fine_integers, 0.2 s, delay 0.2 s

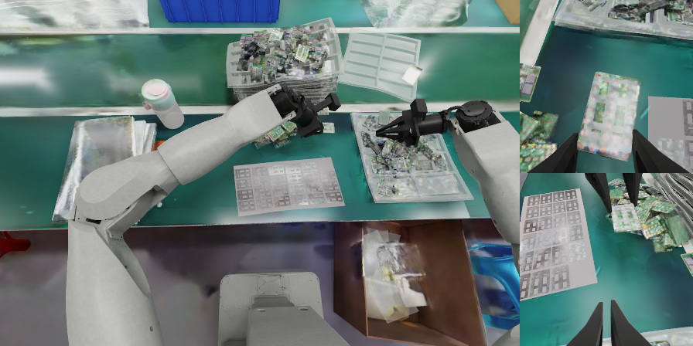R 629 -331 158, 10 86 -50, 99 -13 -3, 6. L 677 -147 124, 13 -66 -74, -98 -17 -2, 42. Camera 294 72 715, 35 -3 -94, -3 -100 2
62949,-33090,15793,-17061,-14657,-9563,627,67684,-14680,12443,19630,-16584,7744,4166

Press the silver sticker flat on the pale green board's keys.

60481,-37946,17236,-17299,-14681,-9808,728,65089,-17676,12570,19624,-16297,7914,2986
